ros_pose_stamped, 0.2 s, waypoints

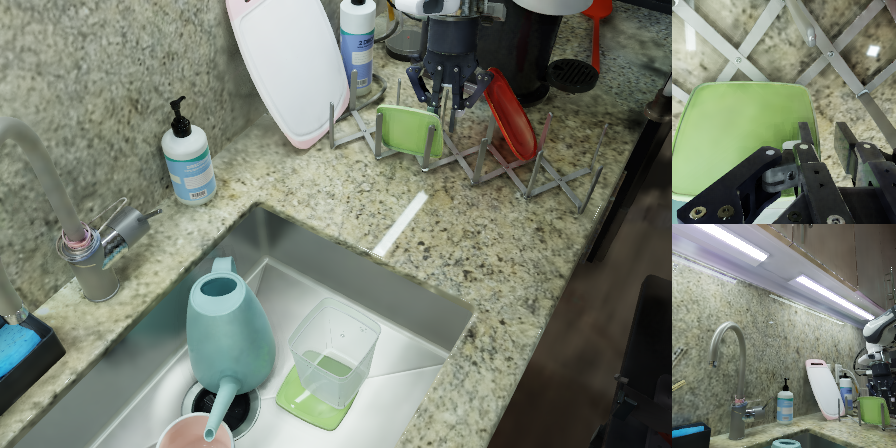R 556 -367 249, -15 32 -93, -99 -9 13, 23. Camera 359 401 871, 30 -59 -74, -89 -45 0
pose: {position: {x: 0.5562, y: -0.3667, z: 0.2494}, orientation: {x: -0.719, y: 0.671, z: 0.169, w: 0.067}}
gripper: {position: 0.0230}

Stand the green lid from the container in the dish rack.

pose: {position: {x: 0.5593, y: -0.3728, z: 0.2591}, orientation: {x: -0.719, y: 0.672, z: 0.162, w: 0.068}}
gripper: {position: 0.0224}
